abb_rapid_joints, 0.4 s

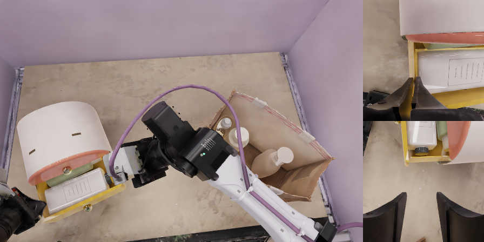R joints 47 107 112 -61 -38 -55, 243 79 260, -16 74 -65, 93 34 16, 46. L joints 31 41 49 -65 15 -1, 156 347 173, 58 5 -81, 40 -89 23, 5. Camera 139 2 852, 35 -6 -93, -2 -100 5
T_ROB_R: MoveAbsJ [47.0,106.8,111.7,-60.7,-38.1,-55.2], vmax, fine, tool0;
T_ROB_R: g_MoveTo 45.8;
T_ROB_L: MoveAbsJ [31.3,40.8,49.3,-65.3,15.2,-1.3], vmax, fine, tool0;
T_ROB_L: g_MoveTo 5.0;

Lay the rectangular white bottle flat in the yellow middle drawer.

T_ROB_R: MoveAbsJ [47.1,107.2,112.1,-60.5,-38.2,-55.1], vmax, fine, tool0;
T_ROB_L: MoveAbsJ [31.0,41.3,48.9,-64.4,14.5,-1.4], vmax, fine, tool0;
T_ROB_L: g_MoveTo 0.0;
